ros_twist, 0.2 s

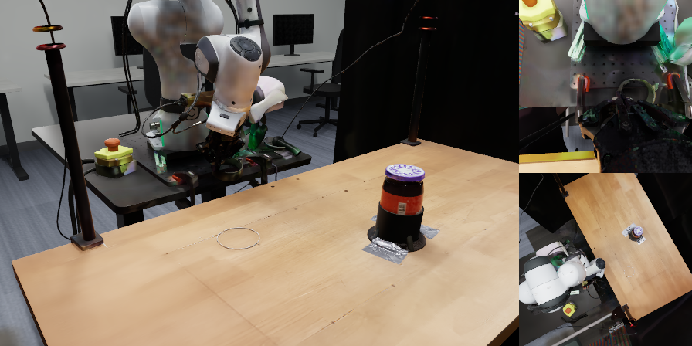R 181 -5 21, -44 -2 -90, 0 100 -2, 4. Camera 1103 -501 399, -77 53 -36, 57 82 0

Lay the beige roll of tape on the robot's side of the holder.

twist: {linear: {x: 0.004, y: 0.000, z: 0.014}, angular: {x: 0.00, y: 0.00, z: 0.00}}
gripper: {position: 0.000}
